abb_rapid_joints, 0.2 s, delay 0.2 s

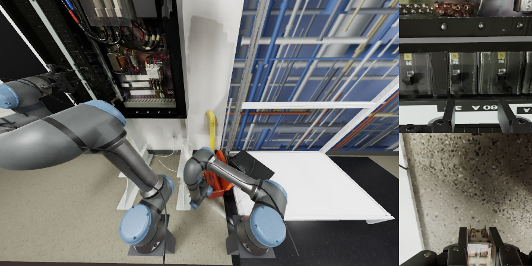R joints -38 -183 -94 7 90 57, 393 33 80, -1 0 -100, -10 -99 1, 22. L joints -20 -109 -80 9 20 89, 569 705 1206, 100 0 0, 0 0 -100, 42. Camera -107 3 1362, 76 1 -64, 1 -100 0
T_ROB_R: MoveAbsJ [-38.1,-183.3,-93.8,6.9,90.0,57.0], vmax, fine, tool0;
T_ROB_R: g_MoveTo 21.9;
T_ROB_L: MoveAbsJ [-19.8,-108.6,-79.8,9.0,19.6,88.5], vmax, fine, tool0;
T_ROB_L: g_MoveTo 42.1;

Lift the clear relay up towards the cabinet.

T_ROB_R: MoveAbsJ [-40.1,-167.8,-105.5,3.3,90.0,56.4], vmax, fine, tool0;
T_ROB_R: g_MoveTo 10.1;
T_ROB_L: g_MoveTo 42.4;
